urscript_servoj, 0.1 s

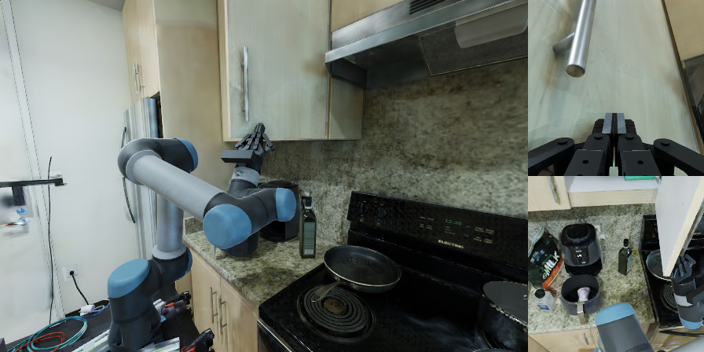R joints -249 -80 96 -292 -54 100, 373 -209 613, 51 29 81, 48 -88 1, 1. Camera -30 -754 568, 60 78 -15, 79 -61 -1
servoj([-4.3541, -1.4032, 1.6777, -5.0951, -0.9501, 1.7455])
rq_move(252)

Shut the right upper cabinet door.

servoj([-4.2903, -1.4715, 1.7850, -5.0464, -0.9425, 1.6153])
rq_move(254)
